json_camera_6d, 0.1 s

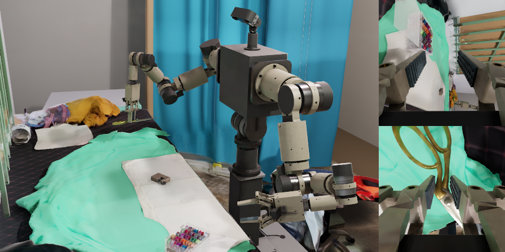R -296 -35 2222, -7 97 22, 36 -19 91, 22. L 164 265 1338, -98 14 16, -17 -96 -21, 48. Camera 842, 0 -94 -34
{"right": {"position": [-0.296, -0.035, 2.222], "rotation": [-0.930, -0.141, 0.339, 0.362, -0.186, 0.914], "gripper": 0.022}, "left": {"position": [0.164, 0.265, 1.338], "rotation": [-0.122, 0.236, -0.964, -0.174, -0.961, -0.213], "gripper": 0.048}}

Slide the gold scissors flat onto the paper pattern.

{"right": {"position": [-0.267, -0.030, 2.175], "rotation": [-0.842, -0.134, 0.522, 0.537, -0.127, 0.834], "gripper": 0.000}, "left": {"position": [0.113, 0.243, 1.383], "rotation": [-0.412, 0.226, -0.883, -0.199, -0.968, -0.155], "gripper": 0.048}}
